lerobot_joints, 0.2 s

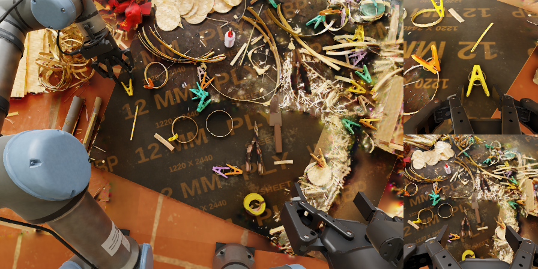R joints -72 -54 -110 -79 81 15, 374 -287 422, 48 -1 -88, -1 -100 1, 88. L joints -74 -141 -61 -112 83 172, 603 226 17, -64 -30 -71, -43 90 0, 49. Camera 438 -109 763, 0 6 -100, 11 -99 -6
{"right_j1.pos": -72.0, "right_j2.pos": -54.4, "right_j3.pos": -109.7, "right_j4.pos": -78.6, "right_j5.pos": 81.2, "right_j6.pos": 15.4, "right_grip.pos": 100, "left_j1.pos": -74.3, "left_j2.pos": -141.0, "left_j3.pos": -61.3, "left_j4.pos": -112.4, "left_j5.pos": 83.3, "left_j6.pos": 172.3, "left_grip.pos": 56}

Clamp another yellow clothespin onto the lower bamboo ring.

{"right_j1.pos": -72.0, "right_j2.pos": -54.4, "right_j3.pos": -109.7, "right_j4.pos": -78.6, "right_j5.pos": 81.2, "right_j6.pos": 15.4, "right_grip.pos": 100, "left_j1.pos": -74.4, "left_j2.pos": -141.0, "left_j3.pos": -61.2, "left_j4.pos": -112.4, "left_j5.pos": 83.4, "left_j6.pos": 172.4, "left_grip.pos": 10}
